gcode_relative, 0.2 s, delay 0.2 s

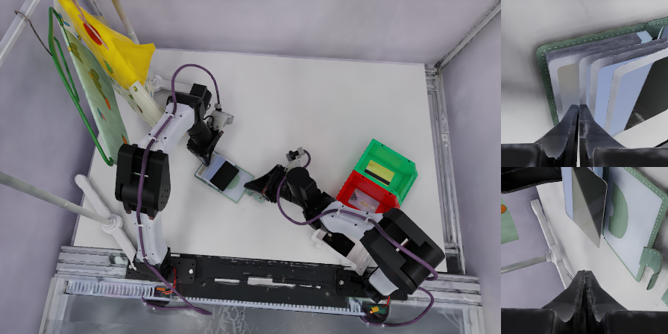R 256 67 66, 43 78 -45, -22 -39 -89, 0. L 331 205 28, -17 -27 -95, -46 -83 32, 0. Camera 44 49 966, 28 2 -96, 7 -100 0

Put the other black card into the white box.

T1 G91 G1 X7.4 Y11.0 Z-8.4 A-2.0 B1.3 C-0.4 S18.5
